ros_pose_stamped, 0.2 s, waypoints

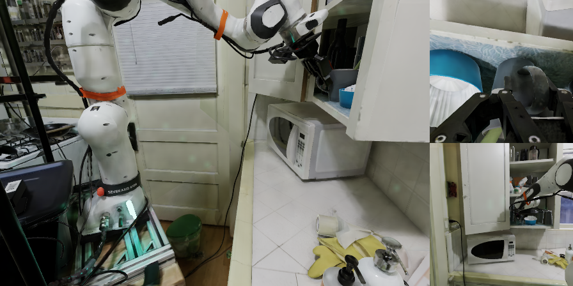R 656 -227 428, 53 -28 -80, 47 88 0, 38. Camera -9 -688 500, 44 82 -36, 88 -48 -3
pose: {position: {x: 0.6555, y: -0.2266, z: 0.4279}, orientation: {x: 0.232, y: 0.920, z: -0.076, w: 0.306}}
gripper: {position: 0.0383}

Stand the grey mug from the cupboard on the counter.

pose: {position: {x: 0.6553, y: -0.2265, z: 0.4279}, orientation: {x: 0.232, y: 0.920, z: -0.076, w: 0.306}}
gripper: {position: 0.0000}
